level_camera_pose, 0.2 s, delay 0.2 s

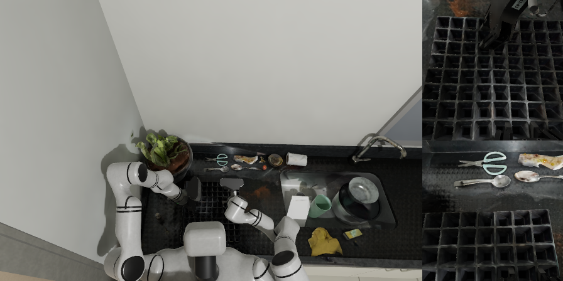R 100 1180 443, 0 91 42, 100 0 -1, 33. L -61 1179 394, 39 92 0, -1 0 -100, 31. Camera 1283, 0 83 56, 100 0 0
R525795361500591542600500499033 L485795349539592500499500400031

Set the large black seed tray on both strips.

R521796361501591542600499500012 L480797349538593500500500400012
